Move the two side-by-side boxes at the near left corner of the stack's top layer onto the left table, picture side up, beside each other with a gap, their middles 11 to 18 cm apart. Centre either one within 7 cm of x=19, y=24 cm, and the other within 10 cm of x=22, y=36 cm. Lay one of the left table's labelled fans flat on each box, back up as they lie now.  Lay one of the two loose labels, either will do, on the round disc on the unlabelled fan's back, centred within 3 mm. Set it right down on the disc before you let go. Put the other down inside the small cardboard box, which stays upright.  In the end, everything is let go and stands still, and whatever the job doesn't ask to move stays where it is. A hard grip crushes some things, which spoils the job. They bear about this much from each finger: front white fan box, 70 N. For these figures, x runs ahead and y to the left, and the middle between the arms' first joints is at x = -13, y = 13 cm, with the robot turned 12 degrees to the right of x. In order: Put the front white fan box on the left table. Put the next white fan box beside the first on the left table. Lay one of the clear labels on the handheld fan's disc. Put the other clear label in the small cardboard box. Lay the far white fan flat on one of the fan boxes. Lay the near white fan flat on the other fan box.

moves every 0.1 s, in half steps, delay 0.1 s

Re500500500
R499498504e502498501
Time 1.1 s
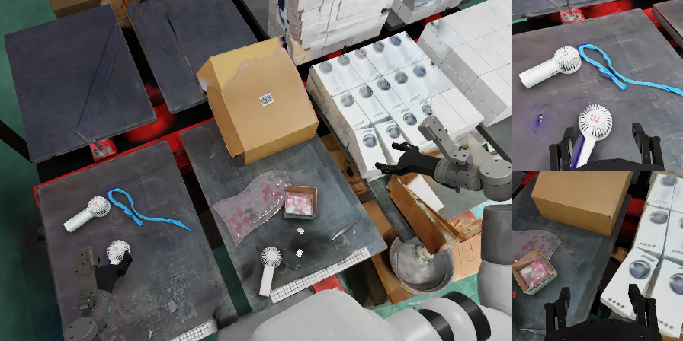C564 R586703362440558555568501573072e634704258 L403737305485558580598500519072e452724189

R497496509502502501500e502496501
R495494515504504501500e504496499
R492494516506506502500e504494499
R489494517506506502500e507492498
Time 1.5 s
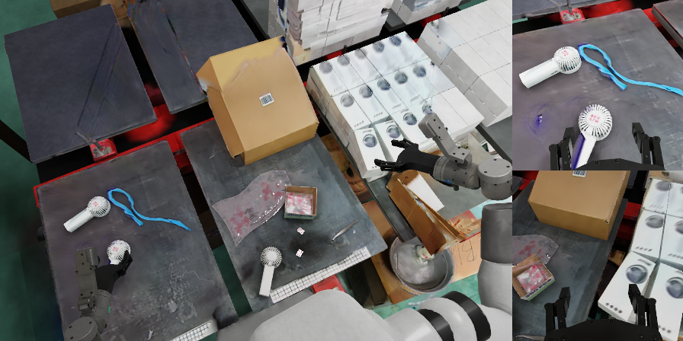C564 R586701365441556558570500571072e635703258 L403737305485558580598500519072e452724189

R489494519504506501500e508490501
R490494522504508501500e509490503
R488494521506510502500e508488501
R488496521503510503500e510488502
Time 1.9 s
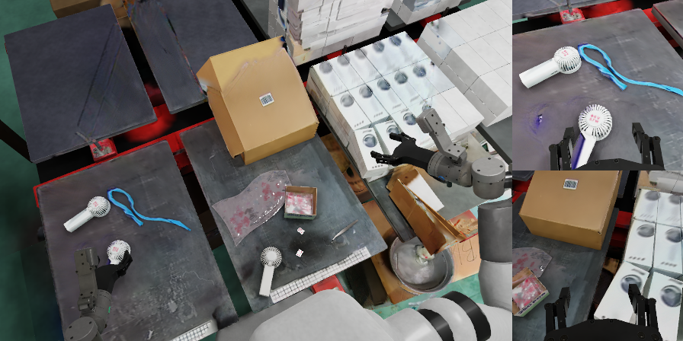C564 R584699370443552564574499567072e636701259 L403737305485558580598500519072e452724189

R490500522501512503500e511486504
R492502523501514503500e511486504
R493506519499514504500e510486502
R495510515497514503500e511484504
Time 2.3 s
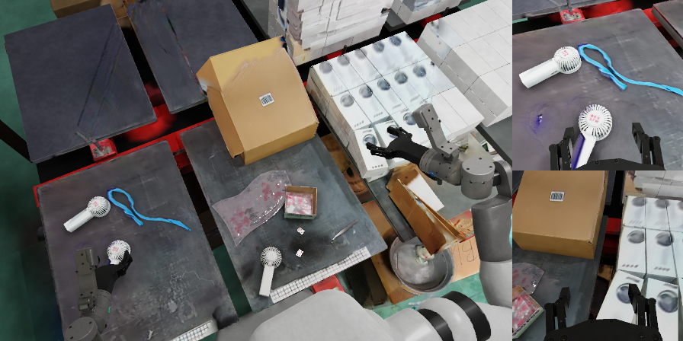C564 R582699375449549570581501559072e638699259 L403737305485558580598500519072e452724189

R497516514496516501500e511484504
R498522510492516499500e511484506
R502526507490516498500e511484506
R506530502490518498500e509484503
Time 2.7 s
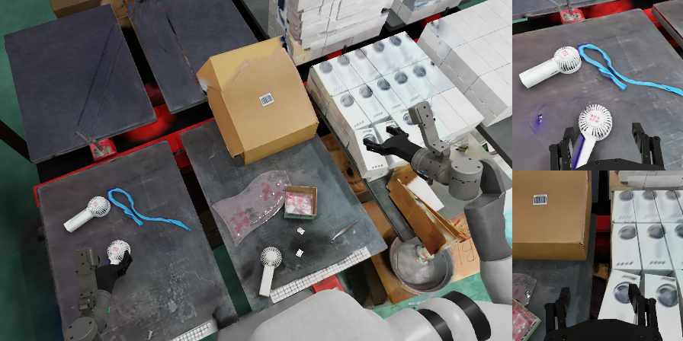C564 R583701378457552574588504548072e640696260 L403737305485558580598500519072e452724189

R508536496488518498500e509484503
R507540492486516497500e509484503
R510540491485514495500e508484507
R512542485484514492500e508486507
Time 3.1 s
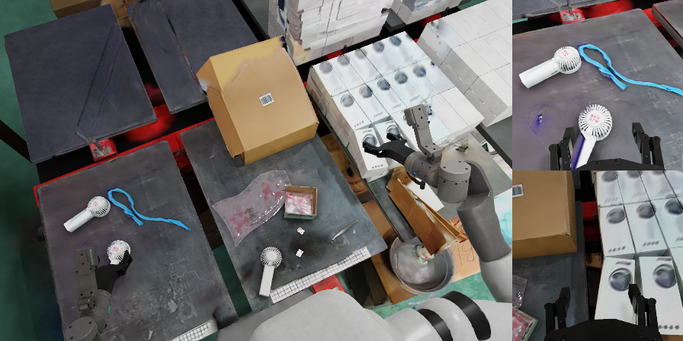C564 R585708377468559574593507536072e642693261 L403737305485558580598500519072e452724189

R513542481484514492500e507486505
R512540479486512493500e507486505
R512538479486510491500e507488505
R513536477486508491500e505490504
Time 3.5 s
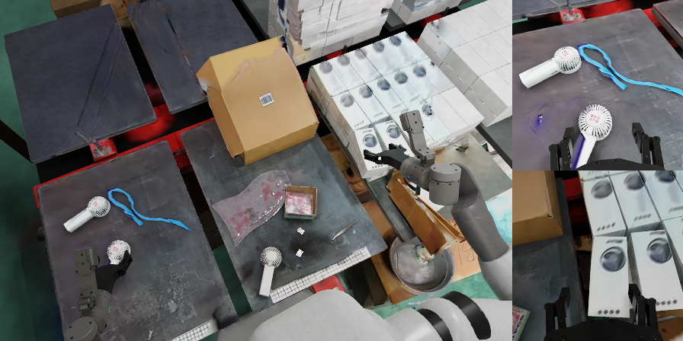C564 R588716374478568570597505525072e643690262 L403737305485558580598500519072e452724189

R510530478488508493500e505490504
R509526480488506493500e505492504
R508522484492504493500e503494503
R507516488493504495500e502496501
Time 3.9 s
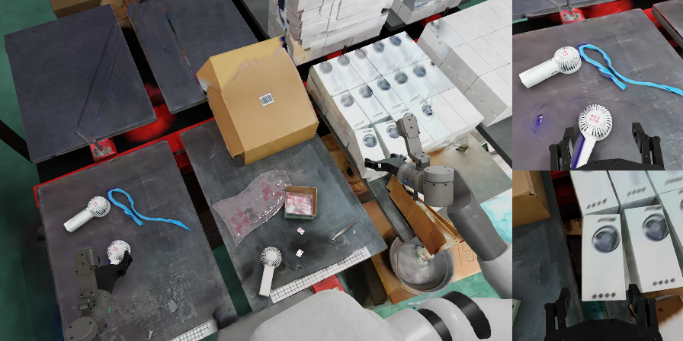C564 R590722370486575565598502519072e644689262 L403737305485558580598500519072e452724189

R503510491e502496501
Re502498501
hold
hold
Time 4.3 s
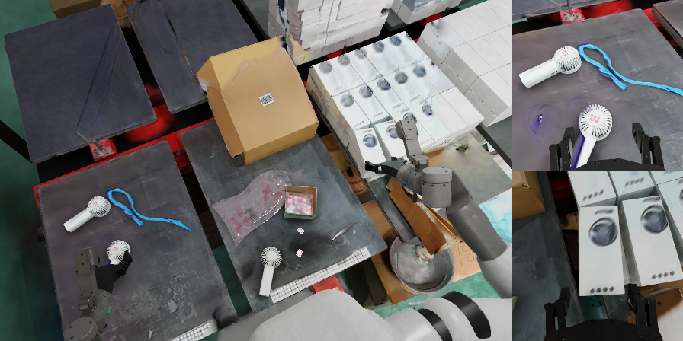C564 R591724369488577563598501518072e644688263 L403737305485558580598500519072e452723189

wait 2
R499508508 L497502497497506501500
R500514519 L492504493496510501500
R498518523e511468523 L484508486491516501500
R500518523e513462524 L479510482487522502500
R502522518 L473510480484524503500
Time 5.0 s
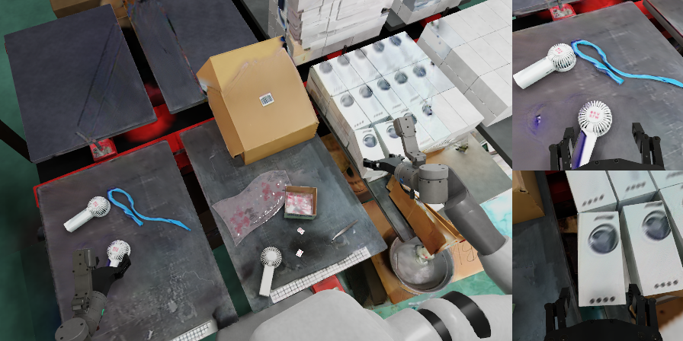C564 R590726372487576564598502518072e645685266 L402738303493562578600500509072e446720187

R500522517 L474510482487526502500
R500514513 L481508487491518501500
R499512515 L480510484489518502500
R498514516 L483512483487524502500
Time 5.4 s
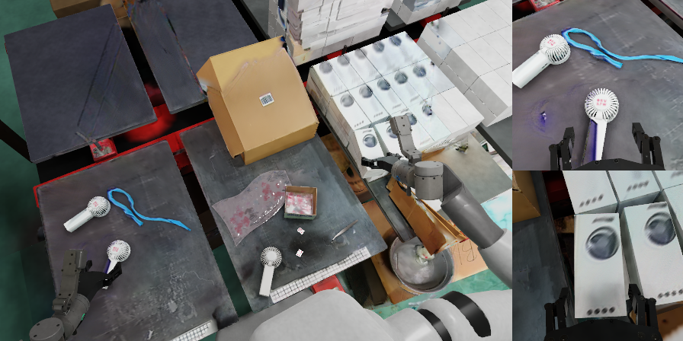C564 R591730375488577563598501518072e646682269 L398740299505568573600501493072e433711184

R499512515 L478506486489518502500
R497514514 L481508487489516500500
R497516520 L484508486489520500500
R497520520 L483506488491516501500
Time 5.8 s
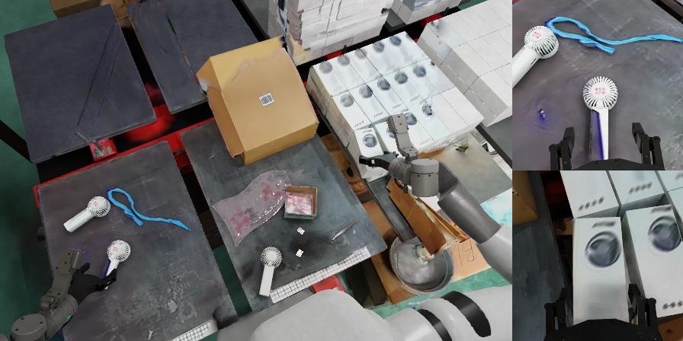C564 R590732378487577563598501518072e646680272 L395742296515574566598500478072e425702185

R497520520 L486504493493512502500e471462502
R498512512501502498475 L492504497497506501500e482472498
R500502506501502498475e501488509 L492502497
R499500502500500500484
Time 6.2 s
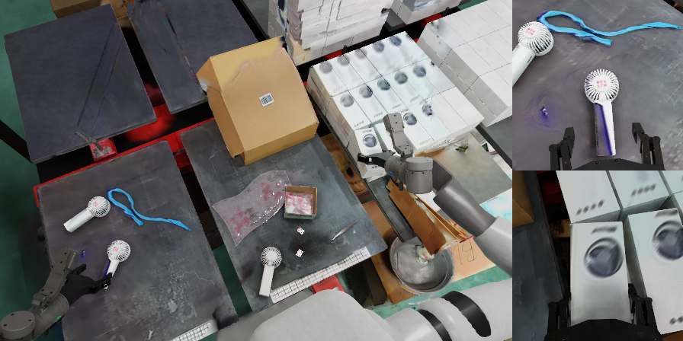C564 R590735381488576563598500517063e646677276 L393743295519576562596500471072e420696186

R500500500500500500488
R502500501500500500488
R502500501500500500488
R501488498
R501476498
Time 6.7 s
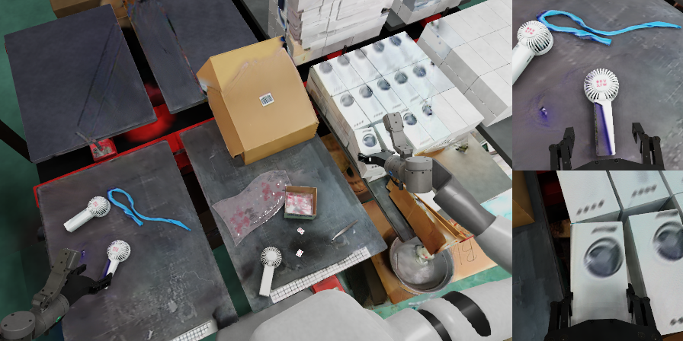C564 R590735381489577563598500518060e646677276 L393743295519576562596500471072e420696186

R498478499
R498478499
R499474496 Le493486495
R499468497 Le491484495
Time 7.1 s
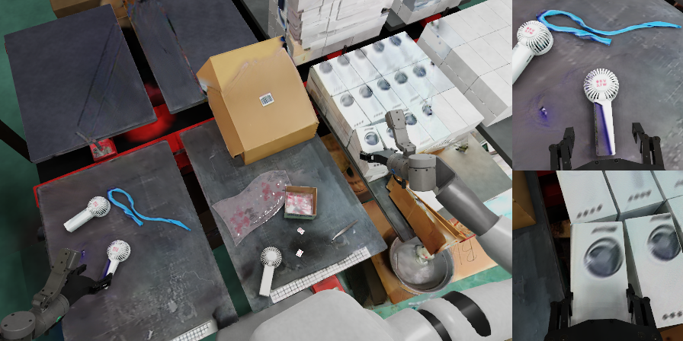C564 R590731381489577563598500518060e646677276 L393743295519576562596500471072e420696185

R499468497
R499468497
R499476497
R499476497
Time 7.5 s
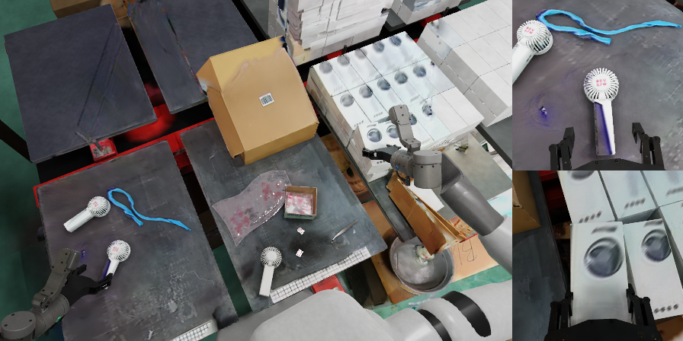C564 R590725380489577563598500518060e646677275 L393743295519576562596500471072e419695185

R498472495
R499468497
R499470497 Le493486495
R498472499e504486499 Le493486495
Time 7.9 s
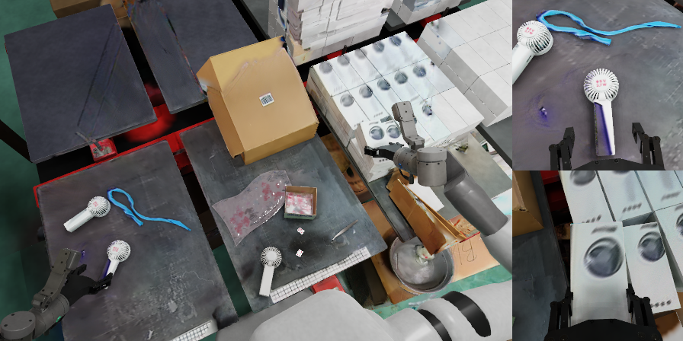C564 R590720379489577563598500518060e646677275 L393743295519576562596500471072e419694185

R498474499e506482500
R501480498
R499482497
R499482497
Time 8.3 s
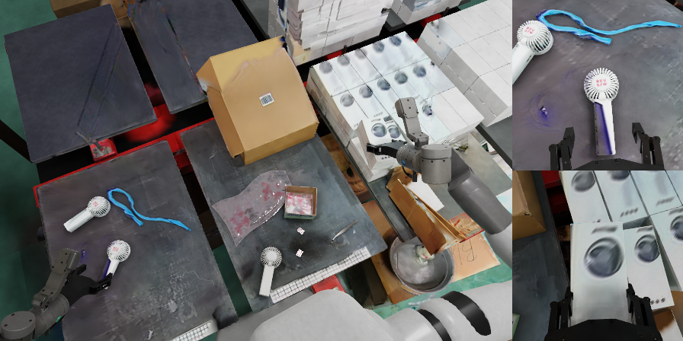C564 R590716379489577563598500517060e647676275 L393743295519576562596500471072e419693184

R498482499
R498488499
R498488499
R498488499e504484499
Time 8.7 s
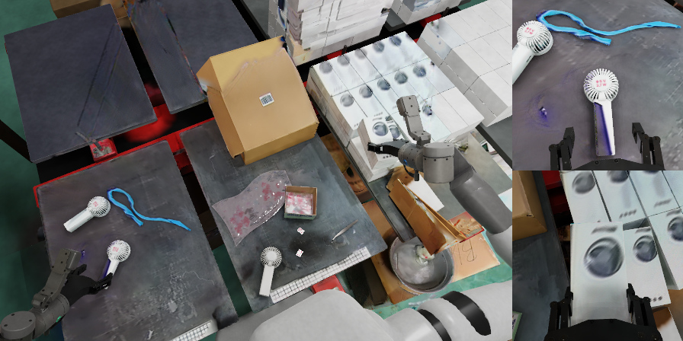C564 R590714378489577563598500517060e647675275 L393743295519576562596500471072e419693184

R497486501e504480499
R498490499
R499490497
R498490499
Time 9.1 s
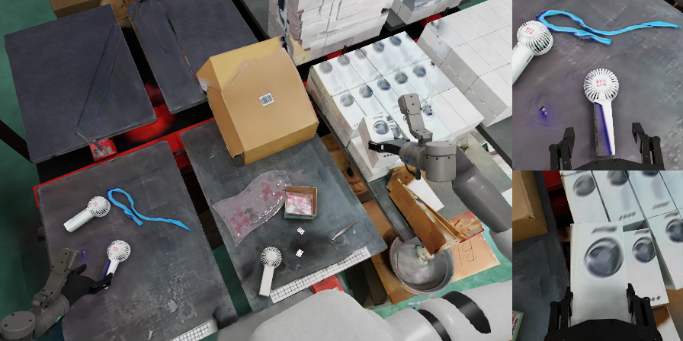C564 R590712378489577563598500517061e648673275 L393743295519576562596500471072e418693184

R498490499
R498490499 Le494490498
R498488499 Le494490498
R498486499
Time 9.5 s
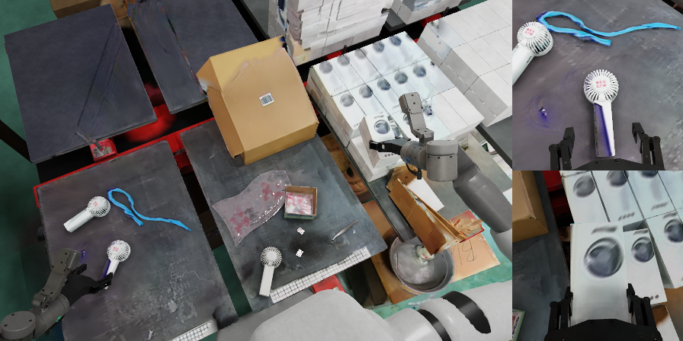C564 R590711378489577563598500517061e648673275 L393743295519576562596500471072e418692184

R498486499e504484499
R497486501e504484499
R498492499
R498496499
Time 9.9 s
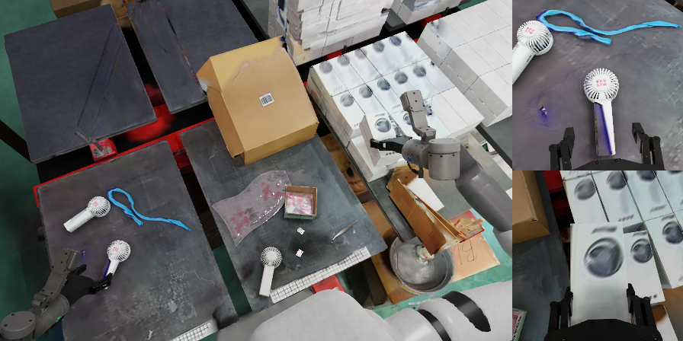C564 R590708378489577563598500517061e648671275 L393743295519576562596500471072e418691184

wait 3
R498500499e501502498
R498504499499500504490e499506497
R495510496498502506490e499512496
R493518495497504508490e498518495
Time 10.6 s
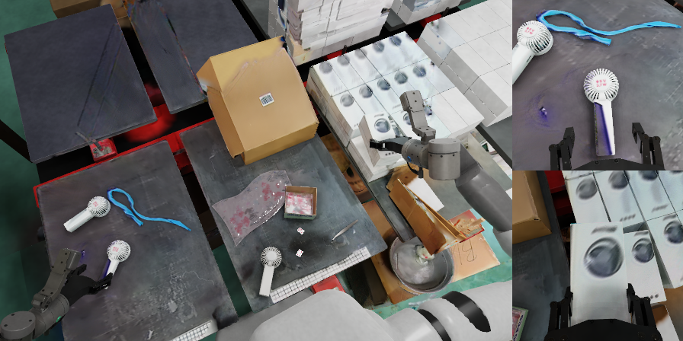C564 R590709378488577563598502517061e648672275 L393743295519576562596500471072e418691184

R487524495496504511490e496524494
R481528493495502515490e494530494
R475532493494502517490e492536493
R467536492495504519490e487542495
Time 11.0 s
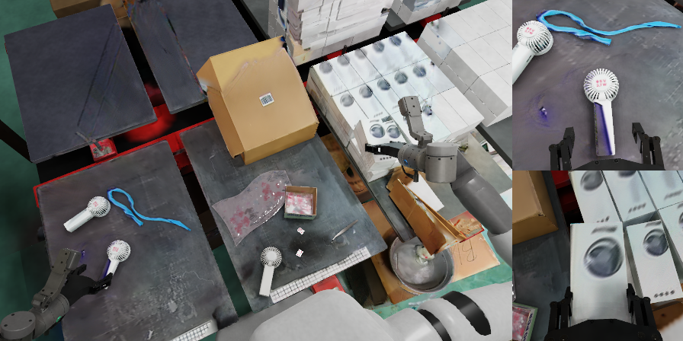C564 R587714376483578560598510516061e647677274 L393743295519576562596500471072e418691184

R450540491494502523490e484546498
R435540487491500524490e480550503
R421538489491498524490e473554509
R403534486492494527490e467556514
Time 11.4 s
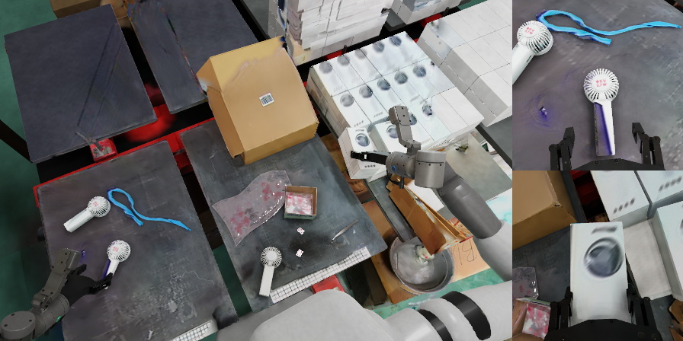C564 R576722374471577556596526513061e643686274 L393743295519576562596500471072e418691184

R385530484491492531490e462558518
R366522477491488531490e455558524
R348510473493486531490e448558532
R334496466493482531490e441554538
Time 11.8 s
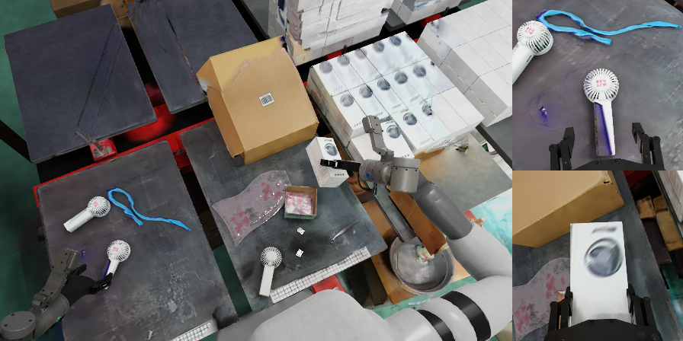C564 R552728369453573549588545517061e635697278 L393743295519576562596500471072e418691184

R319484454494476530490e434548546
R308470443495472530490e425542554
R302454431498468529490e419534558
R303444416501466526490e416524563
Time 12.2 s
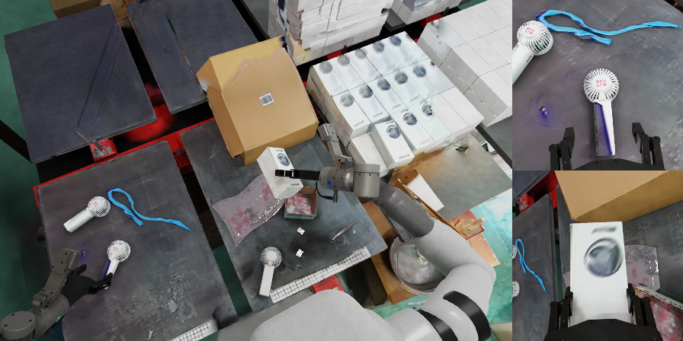C564 R516726359431563536573563528061e622706287 L393743295519576562596500471072e418691184

R304432400504462523490e410514567
R313428382506460519490e405502570
R325424367509458516490e402490571
R342428354513456511490e403478569
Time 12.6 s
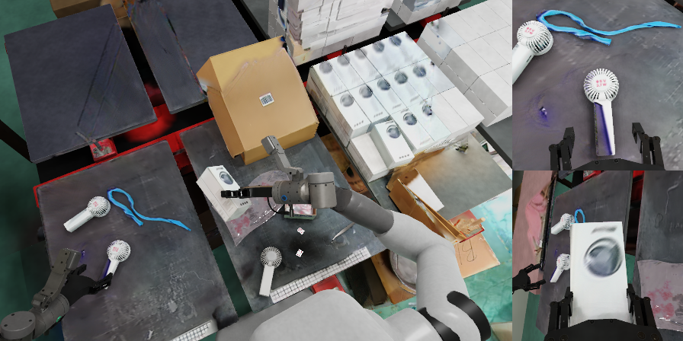C564 R479713338416551517553571546061e604708300 L393743295519576562596500471072e418691184

R362436346516454508490e402468567
R382446338519456505490e405456562
R402462335523458502490e407446558
R425480337526458499490e410438550
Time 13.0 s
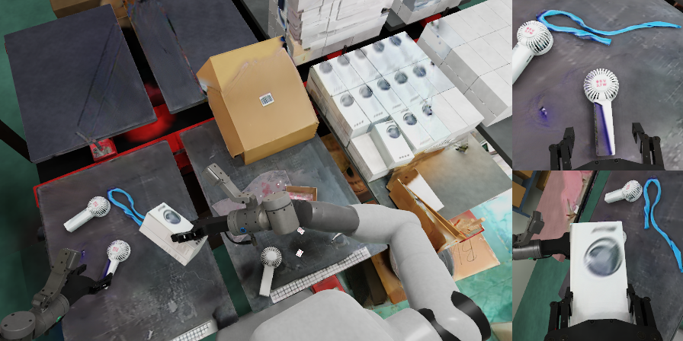C564 R452702307412547496533567566061e585702312 L393743295519576562596500471072e418691184

R446498349527460495490e414432543
R463516361531462492490e419426537
R478532377531464490490e423422530
R491546397534468489490e431420522
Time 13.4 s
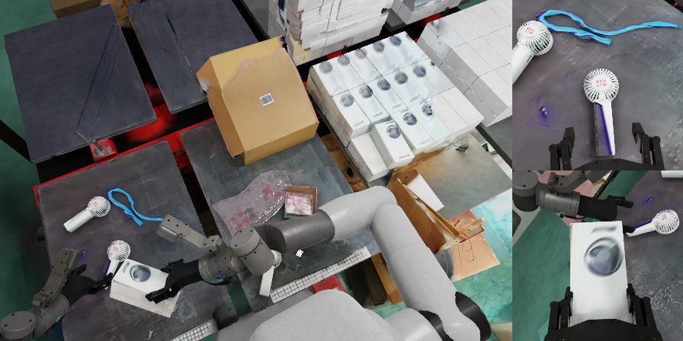C564 R443703277417552482514552584061e569689320 L393743295519576562596500471072e418691184

R502556418534472489490e437422516
R510562436534474489490e443422509
R517566457534478489490e450424503
R519564477534482489490e454430498
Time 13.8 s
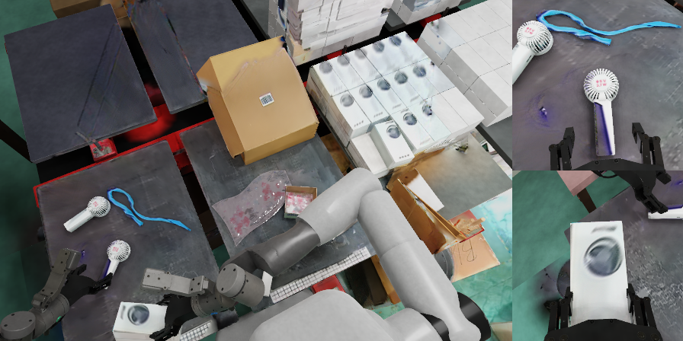C564 R444715261426563479500531595061e557674323 L393743295519576562596500471072e418691184

R520562490532484488490e459436496
R520556503527488489490e467442492
R519550511524490492490e471448492
R516540514522492493490e477456492
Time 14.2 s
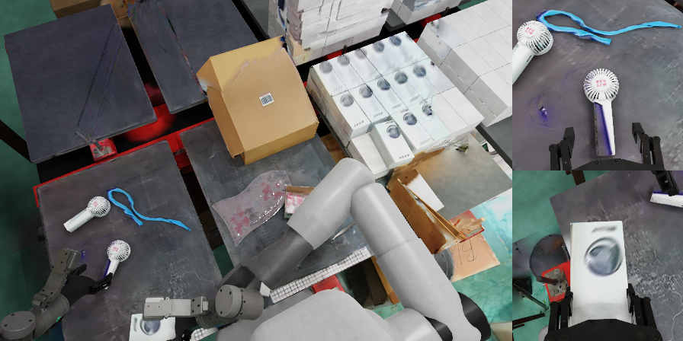C564 R448727259433573486492512599061e550662323 L393743295519576562596500471072e418691184

R514532516517494493490e482466491
R508522513512496496490e488476493
R505514510507498498490e493486495
R501504504e496492499
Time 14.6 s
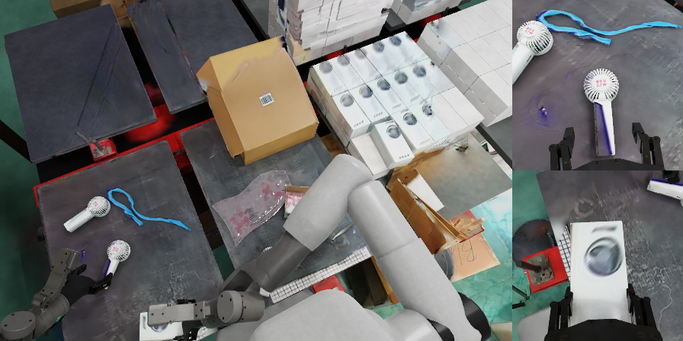C564 R451733261436576491488502599061e547656321 L393743295519576562596500471072e418691184

hold
hold
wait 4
R500512500
R500524500
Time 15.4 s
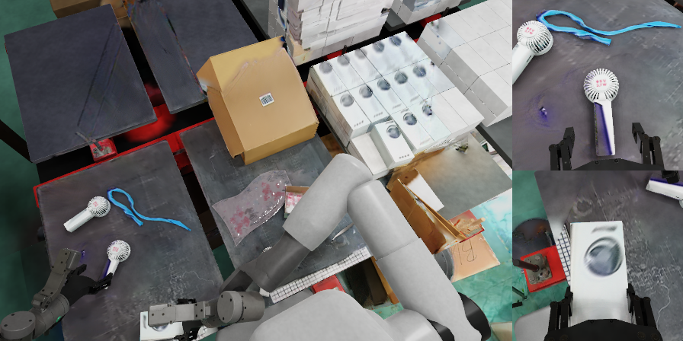C564 R450733262436576492488501599061e546655321 L393743295519576562596500471072e418691184

R501532498
R501532498e504542501
R503532499e506546500
R503532499
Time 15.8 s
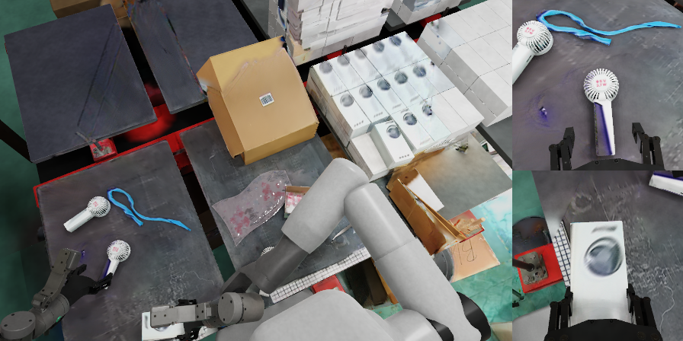C564 R450739262436576492487500599061e546660321 L393743295519576562596500471072e418691184

R502532501
R501532498
R501532496e508542496
R501530498e511548498
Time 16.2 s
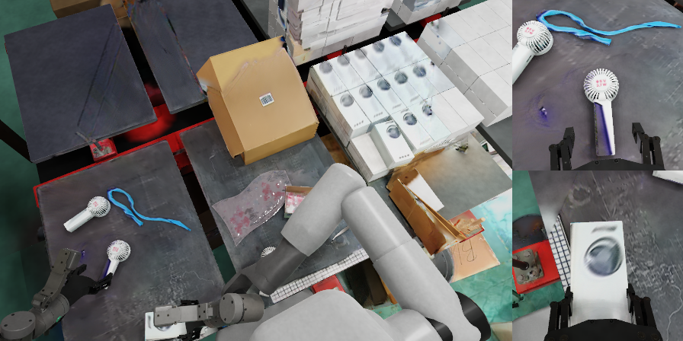C564 R450745262436576492488500599061e546665320 L393743295519576562596500471072e418691184

R503526499
R503518499
R502510501500500500514
R500506500500500500512e504514499
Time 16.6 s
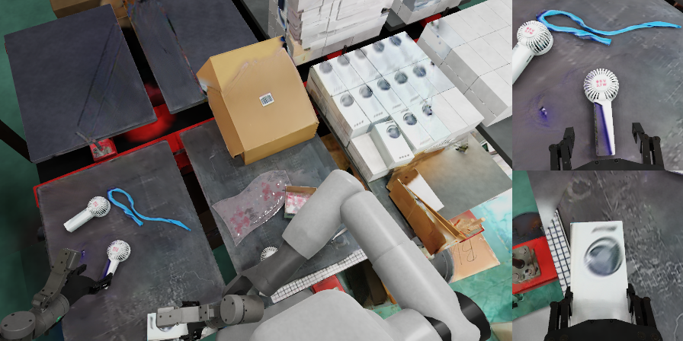C564 R450749261436576492488501599062e547671320 L393743295519576562596500471072e418691184

R502504501501500498509e504512499
hold
hold
hold
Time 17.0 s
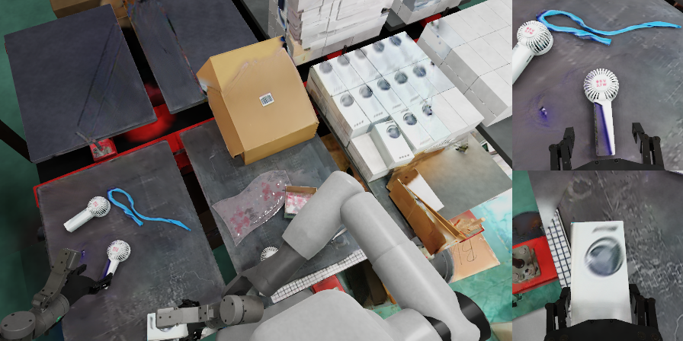C564 R450749261436577492488500599071e547672320 L393743295519576562596500471072e418691184

hold
R500490500
R500476500
R498472499
R500472500e511506504
R500470500e513508505
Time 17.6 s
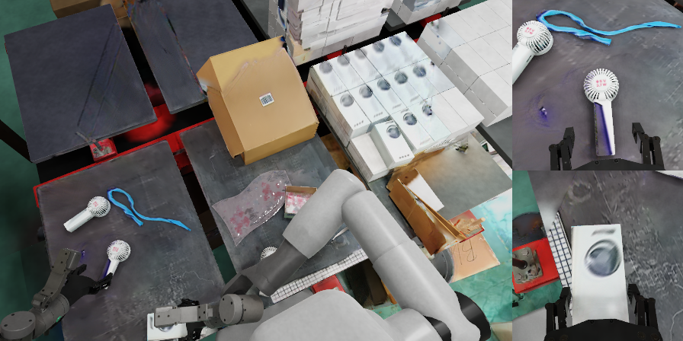C564 R451746262437577492488500599071e548671320 L393743295519576562596500471072e418691184

R499468496
R499478496
R498478499
R500474500
